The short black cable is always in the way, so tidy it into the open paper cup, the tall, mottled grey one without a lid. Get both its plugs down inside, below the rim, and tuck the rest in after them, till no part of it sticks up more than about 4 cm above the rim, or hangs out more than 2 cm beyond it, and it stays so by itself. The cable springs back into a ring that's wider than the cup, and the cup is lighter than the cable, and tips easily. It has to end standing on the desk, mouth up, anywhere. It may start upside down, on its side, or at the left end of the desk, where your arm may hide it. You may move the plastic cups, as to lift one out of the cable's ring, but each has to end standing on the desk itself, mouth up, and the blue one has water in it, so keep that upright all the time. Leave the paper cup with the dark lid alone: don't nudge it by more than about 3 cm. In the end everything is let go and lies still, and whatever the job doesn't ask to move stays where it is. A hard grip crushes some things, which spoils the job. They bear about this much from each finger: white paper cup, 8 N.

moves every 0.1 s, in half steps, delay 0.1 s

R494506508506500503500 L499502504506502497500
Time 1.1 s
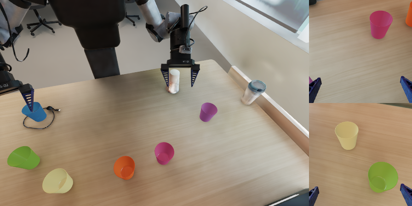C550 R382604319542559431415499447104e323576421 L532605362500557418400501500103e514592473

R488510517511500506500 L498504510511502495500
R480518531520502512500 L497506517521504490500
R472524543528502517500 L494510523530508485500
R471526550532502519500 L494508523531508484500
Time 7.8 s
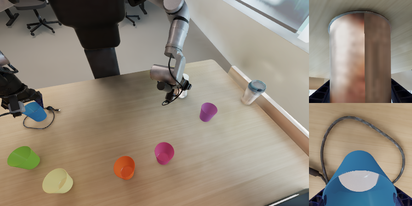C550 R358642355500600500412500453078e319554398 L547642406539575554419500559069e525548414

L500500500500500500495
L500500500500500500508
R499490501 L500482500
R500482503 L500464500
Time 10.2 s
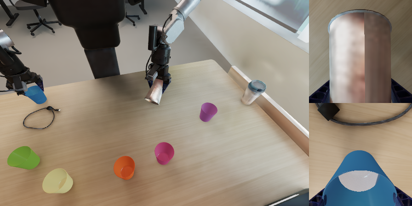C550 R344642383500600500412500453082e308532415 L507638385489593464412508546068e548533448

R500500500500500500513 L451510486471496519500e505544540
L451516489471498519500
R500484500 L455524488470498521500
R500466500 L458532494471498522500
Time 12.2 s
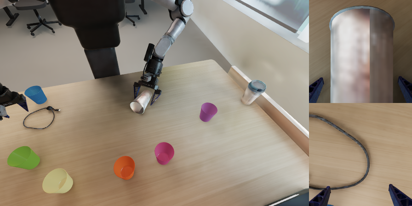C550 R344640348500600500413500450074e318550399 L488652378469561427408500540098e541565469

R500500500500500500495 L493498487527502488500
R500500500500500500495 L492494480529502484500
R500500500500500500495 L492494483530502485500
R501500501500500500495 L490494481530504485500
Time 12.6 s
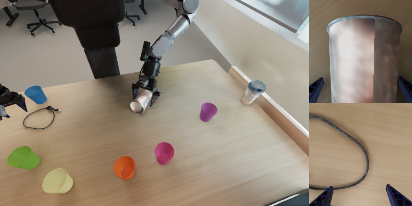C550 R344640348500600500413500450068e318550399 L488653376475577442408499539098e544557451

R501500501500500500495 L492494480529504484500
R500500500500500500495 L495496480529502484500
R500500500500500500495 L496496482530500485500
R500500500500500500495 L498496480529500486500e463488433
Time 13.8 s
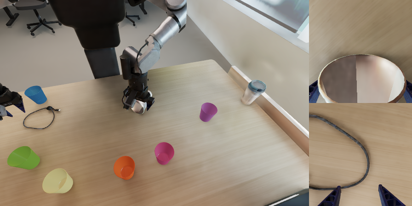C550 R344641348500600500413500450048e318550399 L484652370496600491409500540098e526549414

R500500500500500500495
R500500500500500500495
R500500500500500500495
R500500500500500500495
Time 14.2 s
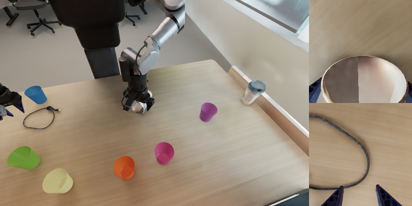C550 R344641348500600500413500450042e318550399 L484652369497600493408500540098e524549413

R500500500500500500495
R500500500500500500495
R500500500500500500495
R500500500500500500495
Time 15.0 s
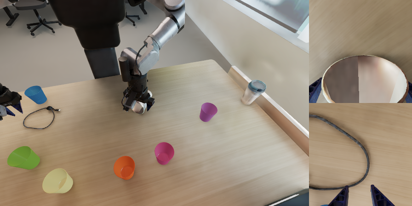C550 R344641348500600500413500450030e318550399 L485652369497600493408500540098e524549412

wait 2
L494512500500506500495
L492524500500510500495
L496520501500506500495
L503508503500500500495
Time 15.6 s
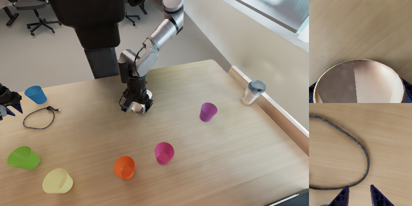C550 R344641348500600500413500450029e318550399 L483654369497600493410500544094e523550412

L503502500499500499495
L503502500500498500495
L501502501500498500495
L503502500500500500495
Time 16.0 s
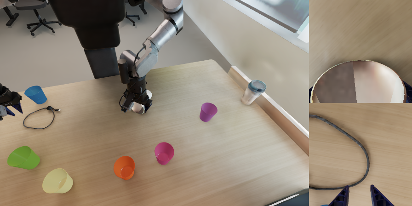C550 R344641348500600500413500450029e318550399 L483655369497600493410500544087e523550412

L501502501500500500495
L501502501500498500495
L503502500500498500495
L503500500500500500495
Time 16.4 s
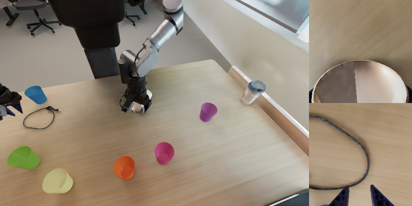C550 R344641348500600500413500450029e318550399 L483655369497600493410500544081e523551412

L503500500500500500495
L500500500500500500495
L499500501500500500495
L499486501500500500508
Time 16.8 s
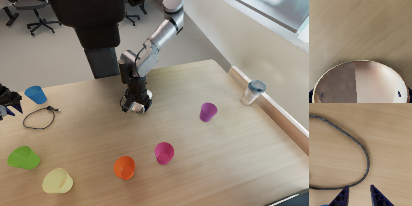C550 R344641348500600500413500450029e318550399 L484655369497600493410500544080e523550412

L500472500
L492446494494500503500
L485430493489502505500
L470426492477504514500
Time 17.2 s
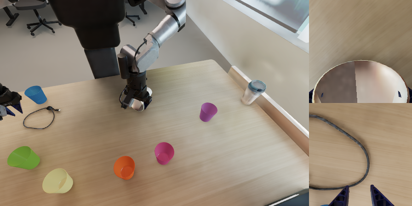C550 R344641348500600500413500450029e318550399 L483648369496599491410500544080e526547414

L461430494470504518500
L451440498470506521500
L445446498468506522500e536504546
L442460498469504519500e528522540
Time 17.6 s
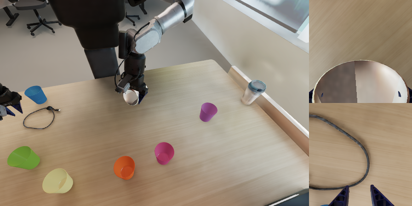C550 R344641348500600500413500450029e318550399 L475634367483594470411499546080e534541421

L435472499470502521500
L428484497470504521500
L428492497469504519500
L449498505483502514500
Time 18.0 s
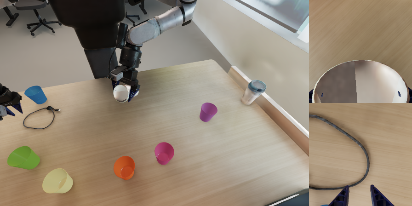C550 R344641348500600500413500450029e318550399 L462629364470581449413498549080e537548427

L449502505484502512500
L437496489473502515500
L450502503484502512500
L453500501484500512500e482564531
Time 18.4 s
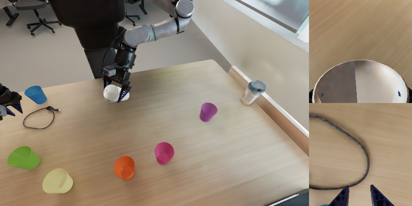C550 R344641348500600500413500450029e318550399 L451628364462569438414498550080e535560432

L435494490473502518500e469586543
L452504502484500512500
L458506499483500511500
L439496489471502516500
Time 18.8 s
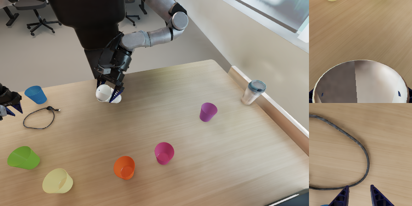C550 R344641348500600500413500450029e318550399 L441628363456554429415498552080e530573438

L456506501484500512500
L459506498486498511500
L439496489474500516500
L456506498484500512500
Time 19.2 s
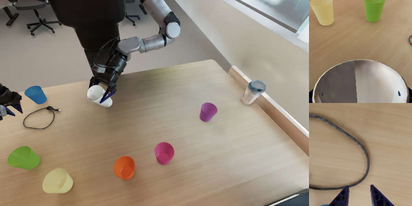C550 R344641348500600500413500450029e318550399 L432627361451539422415499553080e524583445

L462506495483500511500
L448492489474500514500
L459506498486498511500
L472504497489498508500e425534561
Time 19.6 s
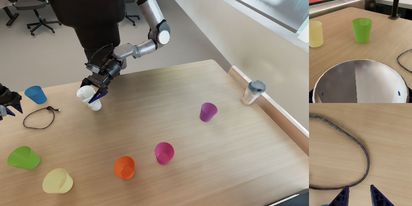C550 R344641348500600500413500450029e318550399 L419626361447519418416500554080e508595457

L469496494486500508500e407532573
L476502495490498510500
L486506494491496508500
L496518496497496506500
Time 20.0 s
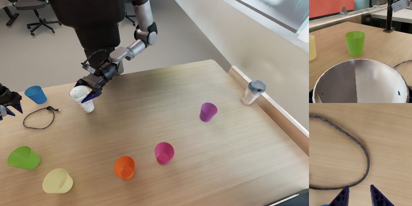C550 R344641348500600500413500450029e318550399 L411624360444507417417502556080e489601470

L510524496501492507500e618494400
L504518496e672500370
L492522500500500500500e672498362
L491530503e658494364
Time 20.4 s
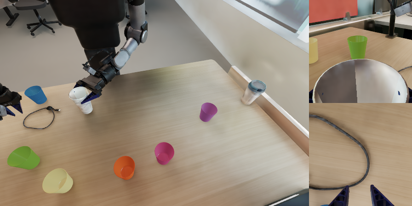C550 R344641348500600500413500450029e318550399 L411624359447502415415500553080e477601476

L494534503e648492368
L497534503e638490370
L499530501e628488377
L499522501e618488383
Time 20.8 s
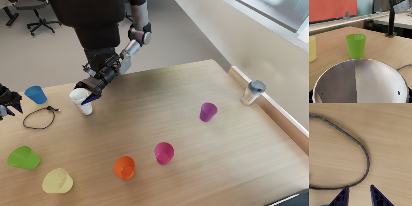C550 R344641348500600500413500450029e318550399 L411627359447501416416499553080e483601472

L500518500e605486393
L501518499e591486404
L504520499504500493500e576486418
L510528499506500492500e555488439
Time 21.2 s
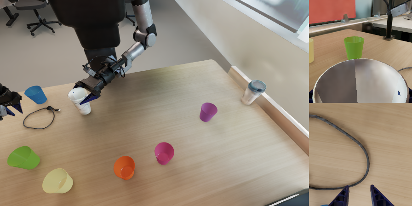C550 R344641348500600500413500450029e318550399 L409626360446499416416498554080e490601465

L508528500506500492500e532492464
L500508500
hold
hold
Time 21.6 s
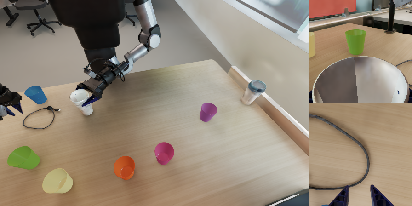C550 R344641348500600500413500450029e318550399 L411629359446503416416500554079e496600458

hold
R494516497
R489532494
R486552494500500500493
R483564491500500500493
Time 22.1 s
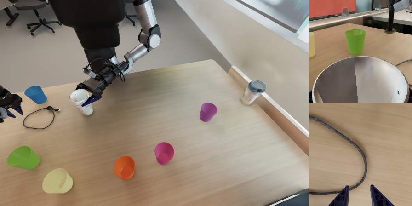C550 R343645347500600499414500450028e318553399 L411629359446503416416500554079e496600458

R489546497
R496530499
R499528496
R500524500
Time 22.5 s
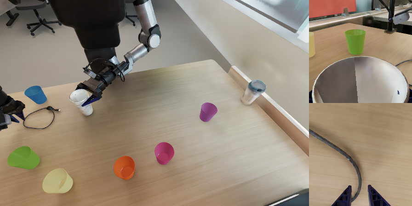C550 R341654346500600500413500450023e321558399 L411629359446504416416500554079e496600458

R500516500
R501508499500500500477
R500504500500500500477
R501500499500500500490
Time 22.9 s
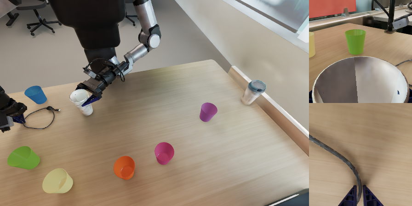C550 R340657346500600500413500450007e322559398 L411629359446503416416500554079e496600458

hold
hold
hold
R500482500
R500464500
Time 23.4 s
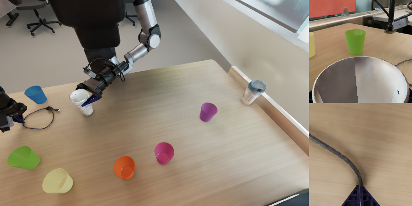C550 R341657346500600500413500450004e322559398 L411629359446503416416500554079e496600458

R506432500501502501497
R508410506503506503497
R521398507503516509497
R531398515504524513497
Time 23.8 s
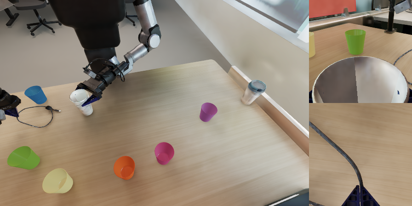C550 R341642348498600502411499455003e319552397 L411629359446503416416500554079e496600458

R538400516505524511497
R536400515507526513497
R536400515507526513497
R538400516507526513497
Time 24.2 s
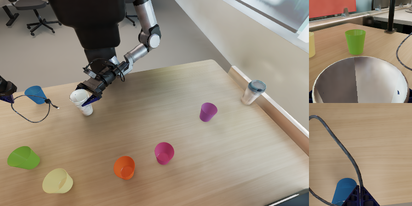C550 R348621352489599510404491474003e321545392 L411629359446503416416500554079e496600458

R538400519507526513497e522442459
R539402518507526513497e523406461
R531406518505528517497
R534410520505528517497
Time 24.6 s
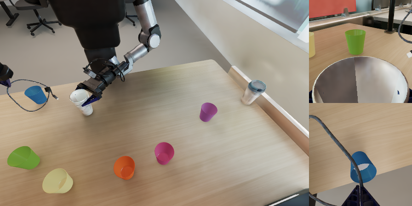C550 R356601357482597519402483494003e326533385 L411629359446503416416500554079e496600458

R543426528505526517497
R552440531505526517497
R556464535505522517497
R555482534503520517497
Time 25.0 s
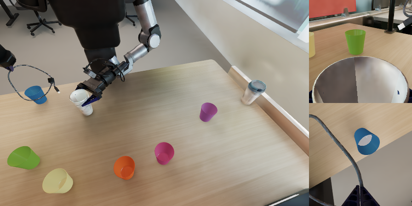C550 R366587364476593528405471513003e334519379 L411629359446503416416500554079e496600458

R547492532504516513497
R546496531504512510497
R543500528501512510497
R536502523501510507497e533480488
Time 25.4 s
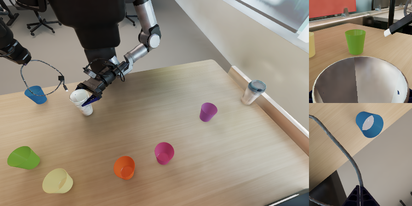C550 R377585370471590533411462525003e342516374 L411629359446503416416500554079e496600458

R528502520501508507497e528472492
R520500515500506508497
R517500512501504504497
R514500509
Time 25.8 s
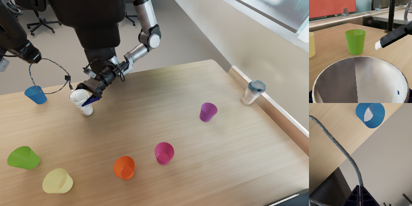C550 R382585374468588536415457529003e348513372 L411629359446503416416500554079e496600458

R513500507501504501497e516476502
R513500507e518472502
R508500506499504504497
R511500509
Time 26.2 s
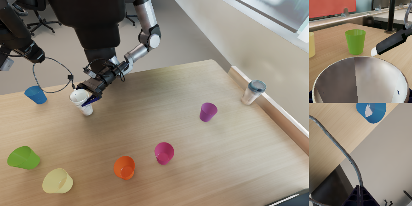C550 R385585376468587537416456531003e351510372 L411629359446503416416500554079e496600458

R511500509500502503497
R508500506e516482502
R504500501e511482503
R499500499
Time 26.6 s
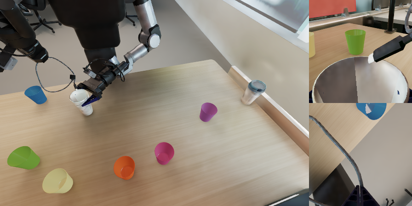C550 R386585377467587538417454532003e353509372 L411629359446503416416500554079e496600458

hold
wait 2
R504510499
R507520496
R509538489500502500497
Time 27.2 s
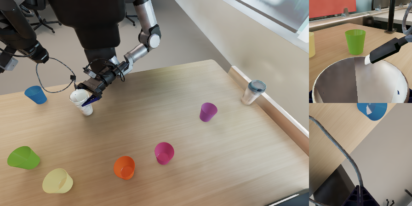C550 R387586377467587537417455532003e354508371 L411629359446503416416500554079e496600458

R510552485500504500497
R512546475497518503497
R512536466493528501497
R513532459490534501497
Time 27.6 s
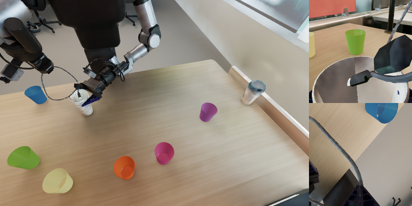C550 R390595372470587538420455540003e357512369 L411629359446503416416500554079e496600458

R511532459489536503497
R512532458489536503497
R512530458489536503497
R512528463490536504497
